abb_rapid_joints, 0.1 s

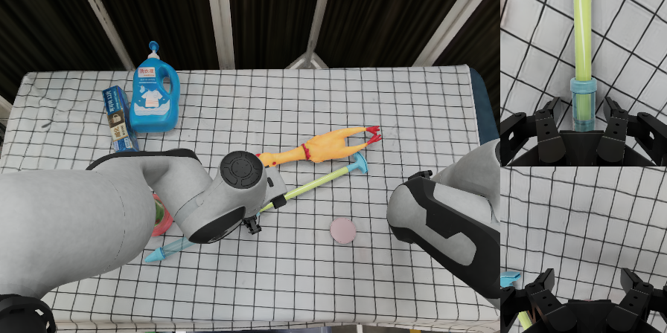R joints -17 1 -4 -149 -2 151 18, 416 -405 113, 1 -2 -100, -99 -15 0, 80. L joints -2 26 -26 -134 28 155 -32, 430 -20 25, 1 1 -100, -91 -42 -1, 52. Camera 241 -44 852, 36 2 -93, 2 -100 -1
T_ROB_R: MoveAbsJ [-16.5,1.3,-3.7,-148.8,-2.0,151.0,17.9], vmax, fine, tool0;
T_ROB_R: g_MoveTo 80.1;
T_ROB_L: MoveAbsJ [-2.4,26.0,-26.4,-133.9,27.9,155.0,-32.1], vmax, fine, tool0;
T_ROB_L: g_MoveTo 51.7;

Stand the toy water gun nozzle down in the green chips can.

T_ROB_R: MoveAbsJ [-16.6,2.1,-3.7,-147.8,0.7,149.8,16.4], vmax, fine, tool0;
T_ROB_R: g_MoveTo 80.0;
T_ROB_L: g_MoveTo 51.6;
